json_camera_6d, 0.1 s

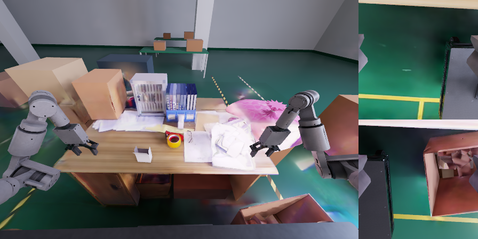R 453 202 688, -3 78 62, 100 0 5, 74. L -497 187 664, -1 76 65, 100 -1 3, 74. Base. Camera 812, 2 -77 -64
{"right": {"position": [0.453, 0.202, 0.688], "rotation": [-0.038, -0.622, 0.782, 0.999, -0.001, 0.048], "gripper": 0.074}, "left": {"position": [-0.497, 0.187, 0.664], "rotation": [-0.034, -0.647, 0.762, 0.999, -0.012, 0.034], "gripper": 0.074}, "base": [0.000, 0.000, 0.000]}

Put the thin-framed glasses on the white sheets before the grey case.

{"right": {"position": [0.453, 0.202, 0.688], "rotation": [-0.038, -0.622, 0.782, 0.999, 0.000, 0.048], "gripper": 0.074}, "left": {"position": [-0.497, 0.186, 0.664], "rotation": [-0.035, -0.647, 0.762, 0.999, -0.013, 0.035], "gripper": 0.074}, "base": [0.009, -0.005, -0.001]}
